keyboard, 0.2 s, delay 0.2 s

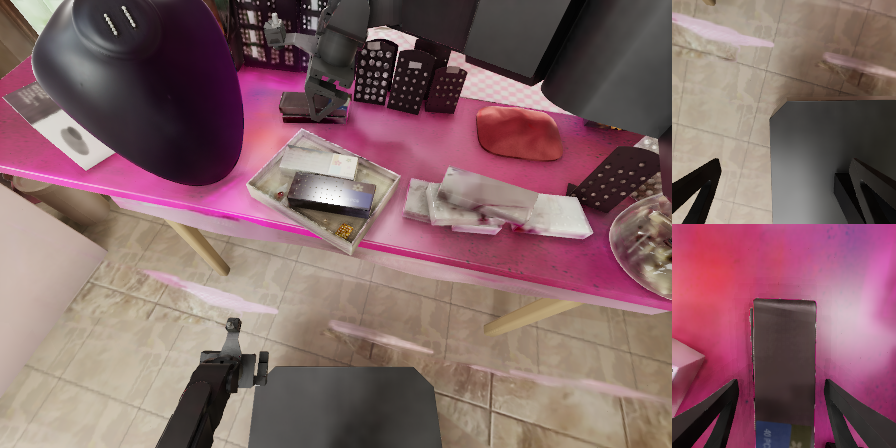R -32 351 450, -33 95 1, 5 1 100, 67. L -224 780 67, 0 96 27, 100 0 -1, 99. Base. Camera 381, 0 87 50, 100 0 0

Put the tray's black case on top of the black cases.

R> d5 r28 s5 i1 e2 B 0 0 0.1
